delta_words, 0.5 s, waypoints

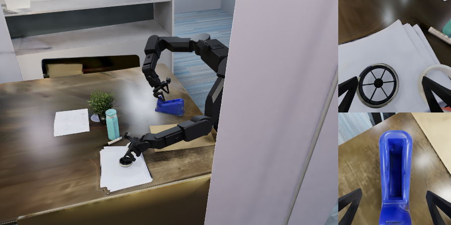R -24 1104 1820, 57 81 -16, -28 1 -96, 99. L -235 1155 1285, -74 66 16, 20 -1 98, 99. Camera 1228, 0 56 83, 100 0 0

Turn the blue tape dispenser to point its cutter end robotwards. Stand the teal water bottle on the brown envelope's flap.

R right 5 down 8 near 2 tipaway 0 open 1 L left 29 up 49 away 187 tipaway 7 cw 13 tipleft 22 open 1
